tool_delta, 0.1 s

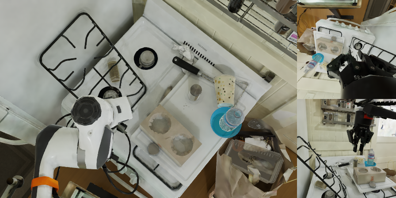R -122 1178 220, 6 99 12, -87 0 49, 33. Camera 1512, 0 97 24, 100 0 0

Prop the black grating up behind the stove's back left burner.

R468525506495499481499
